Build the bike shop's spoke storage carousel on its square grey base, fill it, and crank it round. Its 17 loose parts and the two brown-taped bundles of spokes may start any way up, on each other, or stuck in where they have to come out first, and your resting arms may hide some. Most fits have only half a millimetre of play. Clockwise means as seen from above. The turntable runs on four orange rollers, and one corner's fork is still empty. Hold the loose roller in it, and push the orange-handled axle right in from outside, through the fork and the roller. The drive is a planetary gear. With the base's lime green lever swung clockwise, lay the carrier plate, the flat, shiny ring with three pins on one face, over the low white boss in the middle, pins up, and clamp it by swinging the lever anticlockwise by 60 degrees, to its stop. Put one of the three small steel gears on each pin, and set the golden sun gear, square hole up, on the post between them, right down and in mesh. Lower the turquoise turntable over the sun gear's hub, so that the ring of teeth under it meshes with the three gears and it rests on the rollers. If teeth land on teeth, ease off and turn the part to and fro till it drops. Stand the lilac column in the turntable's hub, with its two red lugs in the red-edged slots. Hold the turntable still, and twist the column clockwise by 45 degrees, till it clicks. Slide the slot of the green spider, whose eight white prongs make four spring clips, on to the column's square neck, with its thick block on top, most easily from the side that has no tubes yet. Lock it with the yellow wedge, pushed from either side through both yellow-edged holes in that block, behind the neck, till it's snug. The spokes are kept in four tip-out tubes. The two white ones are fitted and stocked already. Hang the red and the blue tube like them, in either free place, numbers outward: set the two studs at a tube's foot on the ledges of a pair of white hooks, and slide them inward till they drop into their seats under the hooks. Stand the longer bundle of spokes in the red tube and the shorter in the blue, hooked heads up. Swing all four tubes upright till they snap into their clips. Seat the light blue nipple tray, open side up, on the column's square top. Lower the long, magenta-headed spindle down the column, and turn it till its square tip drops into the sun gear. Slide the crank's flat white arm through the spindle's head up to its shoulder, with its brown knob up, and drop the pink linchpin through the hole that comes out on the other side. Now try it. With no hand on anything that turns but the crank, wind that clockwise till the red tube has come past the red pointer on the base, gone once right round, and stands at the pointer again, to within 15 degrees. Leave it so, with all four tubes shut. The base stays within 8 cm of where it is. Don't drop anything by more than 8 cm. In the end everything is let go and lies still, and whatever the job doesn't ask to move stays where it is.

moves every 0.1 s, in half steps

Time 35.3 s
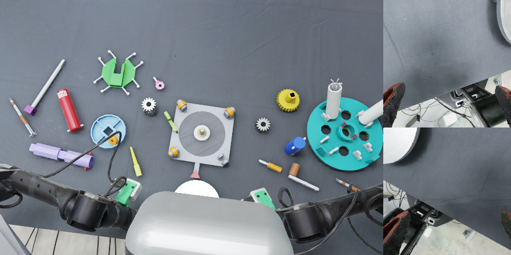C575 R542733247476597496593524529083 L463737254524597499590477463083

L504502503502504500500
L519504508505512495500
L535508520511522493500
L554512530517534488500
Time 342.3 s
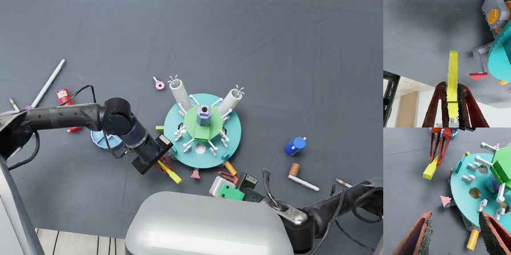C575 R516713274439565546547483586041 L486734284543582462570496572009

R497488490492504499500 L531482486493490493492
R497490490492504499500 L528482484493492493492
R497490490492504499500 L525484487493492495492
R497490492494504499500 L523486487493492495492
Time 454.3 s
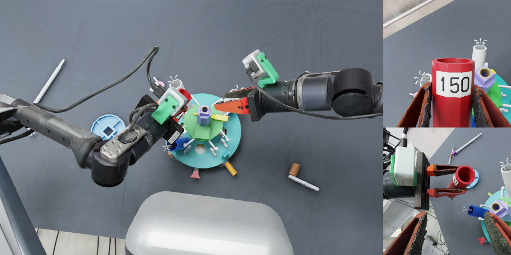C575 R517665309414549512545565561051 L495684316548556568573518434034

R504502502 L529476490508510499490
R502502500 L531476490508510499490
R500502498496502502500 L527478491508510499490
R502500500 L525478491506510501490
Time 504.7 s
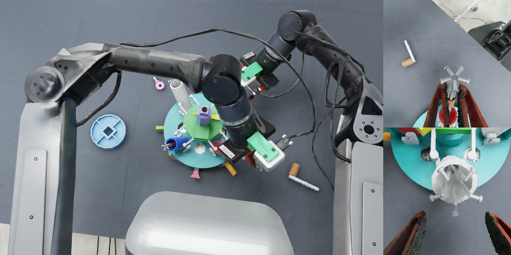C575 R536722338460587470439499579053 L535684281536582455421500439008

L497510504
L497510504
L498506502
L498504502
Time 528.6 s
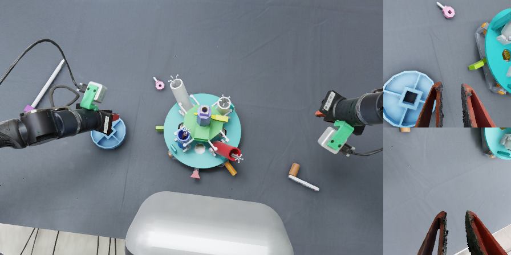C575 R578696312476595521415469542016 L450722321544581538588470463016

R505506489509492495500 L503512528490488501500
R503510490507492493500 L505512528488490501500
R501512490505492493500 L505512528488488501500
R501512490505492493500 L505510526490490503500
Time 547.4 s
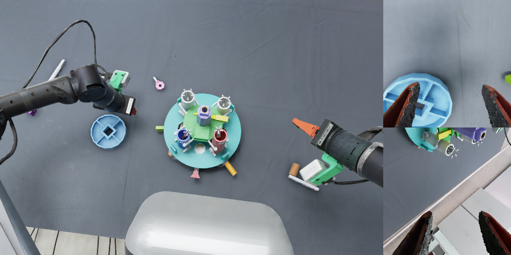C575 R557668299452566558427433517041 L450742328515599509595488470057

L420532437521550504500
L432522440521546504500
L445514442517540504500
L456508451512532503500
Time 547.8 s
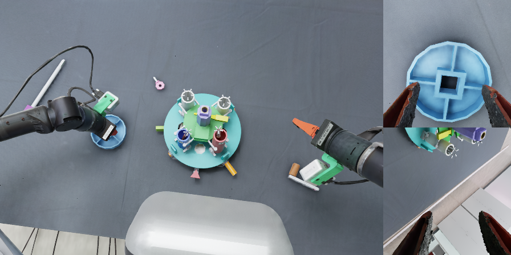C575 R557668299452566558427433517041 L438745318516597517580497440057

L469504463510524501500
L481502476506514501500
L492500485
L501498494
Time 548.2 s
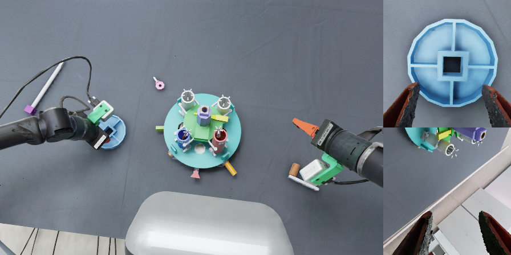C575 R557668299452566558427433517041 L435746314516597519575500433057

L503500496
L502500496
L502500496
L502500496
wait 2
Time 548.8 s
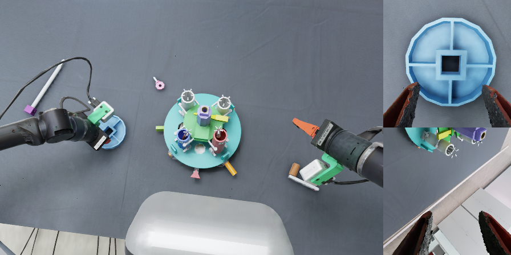C575 R557668299452566558427433517041 L435746314516597519574500433057

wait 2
L502506502
L502512504
L502516504
L503516506
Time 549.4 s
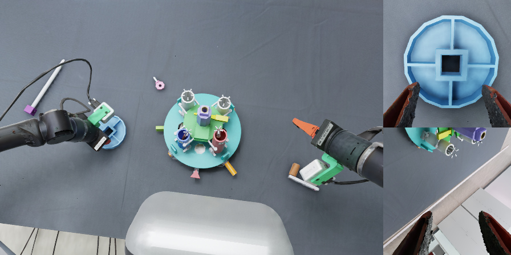C575 R557668299452566558427433517041 L435747313517597519574500433057

L505516505
L507514505
L504512503
L505512505
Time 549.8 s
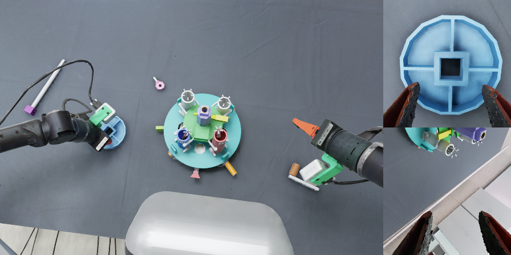C575 R557668299452566558427433517041 L435749314517597519574500433057

L505512505
L505512505
L507512505
L505512505
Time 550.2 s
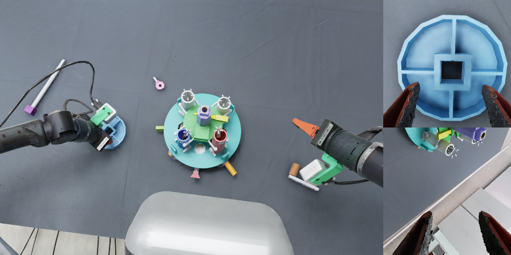C575 R557668299452566558427433517041 L436752314517597519574500433057

L505512505
L505512505502500498500
L505512505
L502512504
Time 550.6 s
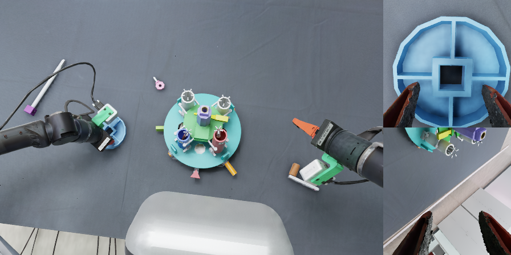C575 R557668299452566558427433517041 L436753315518596520574500433057

L502508504
L504504503
L504502503
L502502504
hold
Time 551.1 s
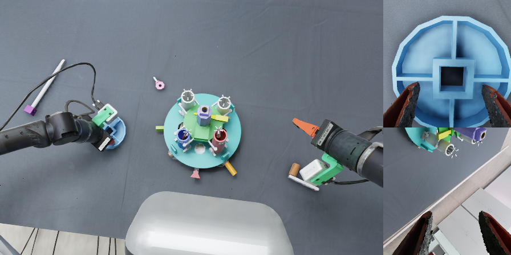C575 R557668299452566558427433517041 L436754315518596520574500433057

hold
hold
hold
L500500500500500500464
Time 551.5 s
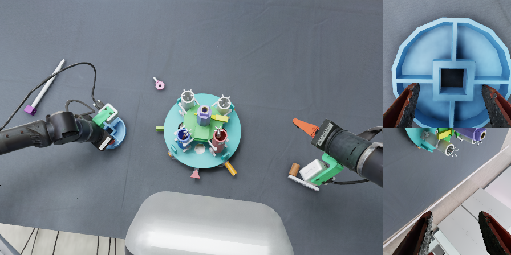C575 R557668299452566558427433517041 L436754315518596520574500433051

L500500500500502500464
L500500500500500500477
L500500500500500500487
L500500500500500500487
L500500498500500500487
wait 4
L500454500
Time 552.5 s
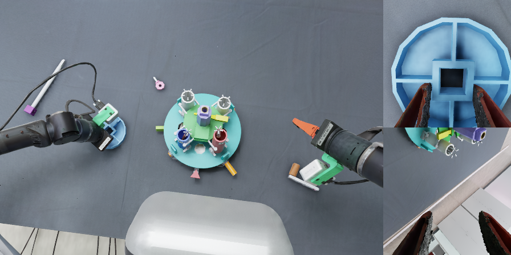C575 R557668299452566558427433517041 L436754315518596520574500433036

L500408500
L499372508
L493366511
L493366509
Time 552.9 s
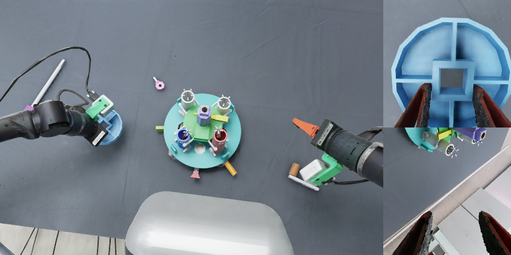C575 R557668299452566558427433517041 L437736314518597518573499432036

L495366507
L497366508
L497368506
L497366506
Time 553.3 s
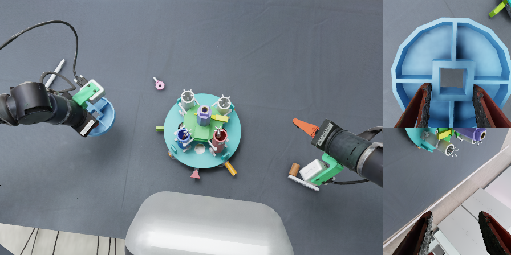C575 R557668299452566558427433517041 L437709314518597518574499433036

L497366506
L499366506
L499368506
L499392510
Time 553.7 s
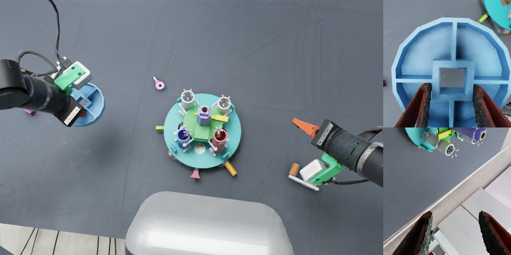C575 R557668299452566558427433517041 L436685314518597519574499433036

L503414510
L502454504
L502478502
L500494500
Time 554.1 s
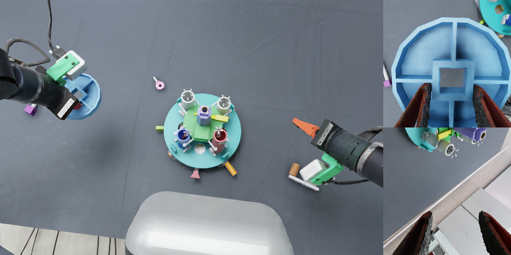C575 R557668299452566558427433517041 L437677315518596520574500433036

L500496500
L500496500
L500496500
L500496500
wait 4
L509500505500504502490
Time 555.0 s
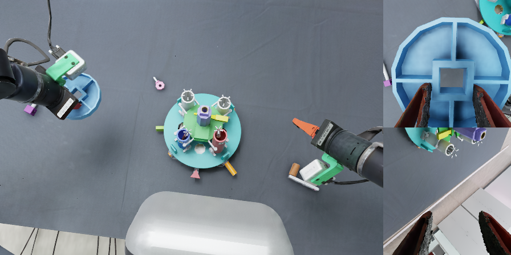C575 R557668299452566558427433517041 L437677315518596520574500433036

L536502516498516502490
L576506527498532504490
L617516532498548504490
L655524529498560502490
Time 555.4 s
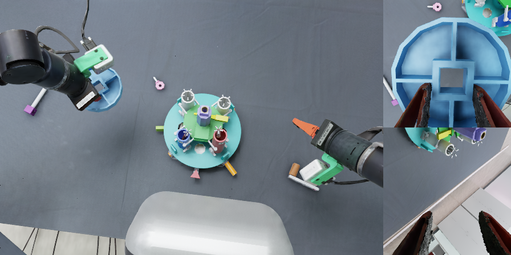C575 R557668299452566558427433517041 L451678321520597516555502417036

L680532520496564502490
L696538504496568502490
L702542485498568500490
L694542470498564498490
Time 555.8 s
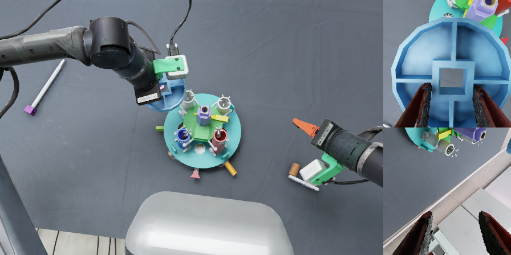C575 R557668299452566558427433517041 L486684322523597505513502401036

L669540461496554497490
L632534462496542497490
L583522470498526498490
L536512483498510498490
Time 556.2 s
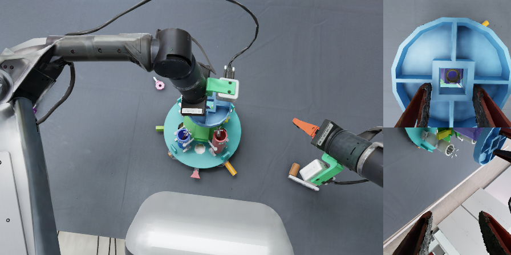C575 R557668299452566558427433517041 L508689316525597497488500401036

L510504497
hold
hold
hold
hold
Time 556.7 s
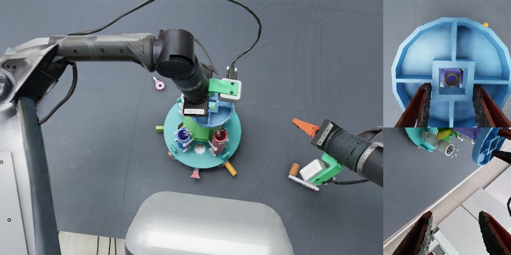C575 R557668299452566558427433517041 L509689316525597497488500401036

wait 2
L496504500
L494506501
L492508499
L494510499
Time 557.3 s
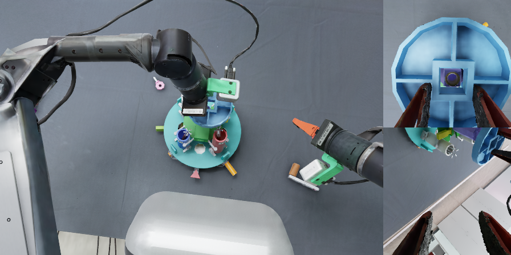C575 R557668299452566558427433517041 L508690316526597496488499401036

L494510499
L496506498
hold
hold
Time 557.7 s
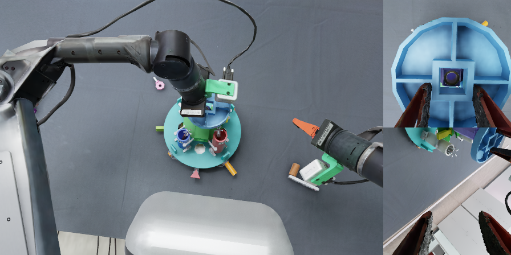C575 R557668299452566558427433517041 L508691316526597496489499401036

hold
hold
hold
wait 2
L498504500
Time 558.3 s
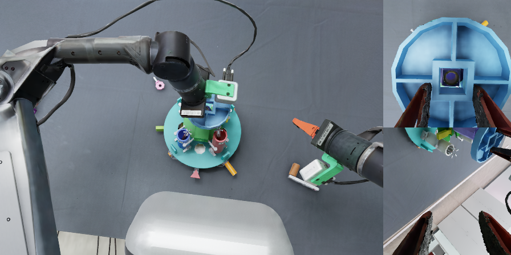C575 R557668299452566558427433517041 L508691316526597496488499401036

L496506500
L496508500
L496508500
L496508500
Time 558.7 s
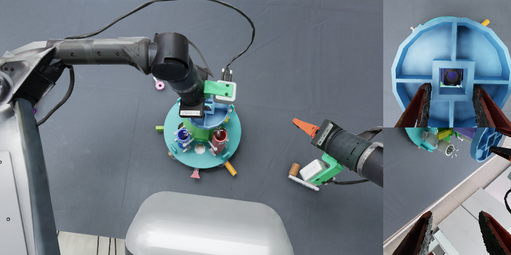C575 R557668299452566558427433517041 L507692316526597497488500401036

L496508500
L494508501498502500490
L496506500
L498504502
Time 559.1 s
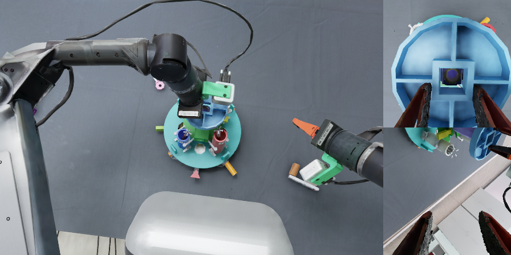C575 R557668299452566558427433517041 L506694316526597496487500401036

L498504502
hold
L498504502
L500506502
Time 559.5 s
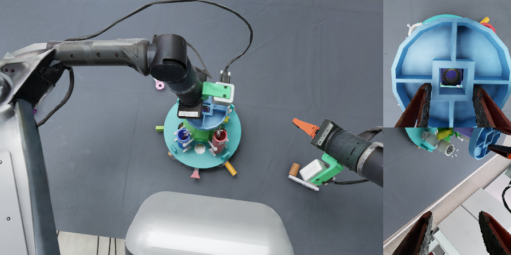C575 R557668299452566558427433517041 L506694316525597496487499401036

L500508502
L498506502
L498504502
L498504500
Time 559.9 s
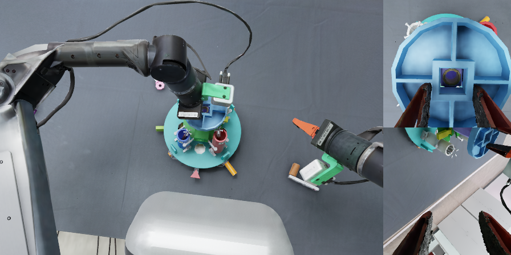C575 R557668299452566558427433517041 L506695316525597495487499401036

L500504498
L500504498
L500504498
L500506500
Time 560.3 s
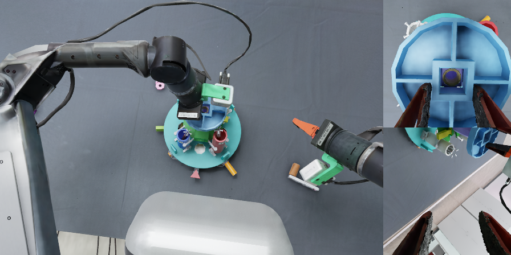C575 R557668299452566558427433517041 L506696316525597496487499401036

L500508502
L500510502
L500510502
L500510502
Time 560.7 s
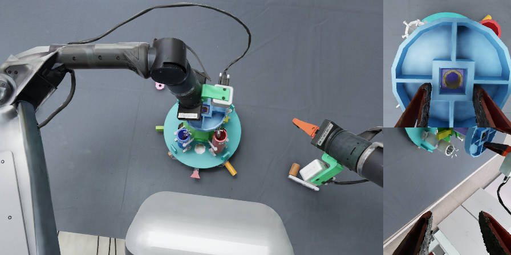C575 R557668299452566558427433517041 L506698316525597496487499401036

L500508502
L500508500
L500508498
L498510498498500502490
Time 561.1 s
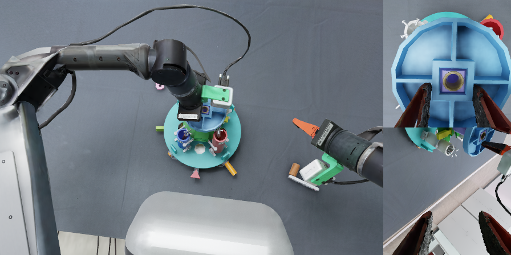C575 R557668299452566558427433517041 L506699316526597496487499401036

L498508498
L500508498
L500508496
L500504498
L500500500
L500498502500500500490
hold
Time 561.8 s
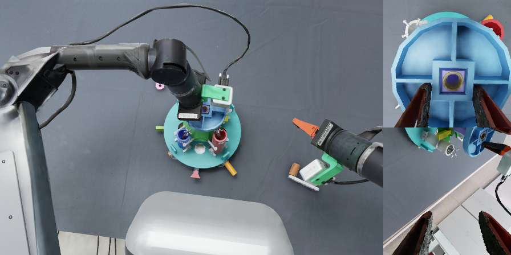C575 R557668299452566558427433517041 L506699317526597496487499401036

hold
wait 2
L500498500500500500521
L500498500500500500521
L500498500500500500515
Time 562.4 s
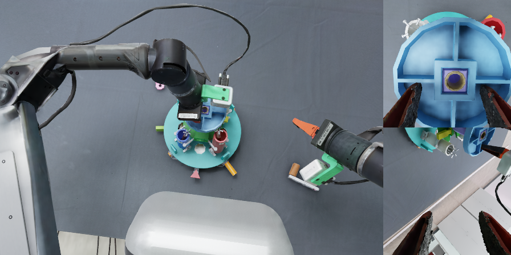C575 R557668299452566558427433517041 L506699317526597496487499401054

hold
hold
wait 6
L496458500
L490416503
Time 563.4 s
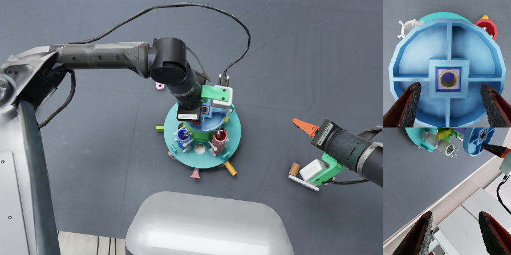C575 R557668299452566558427433517041 L506695315525597493486497401055

L493390511
L495392511
L499438506
L501476506
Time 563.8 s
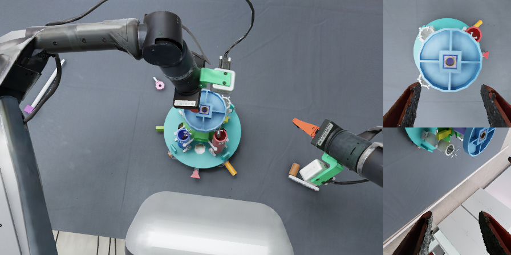C575 R557668299452566558427433517041 L505679317526597496487499401055

hold
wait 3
L495504509500496498500
L483514538498486496500
L459532580495470495500
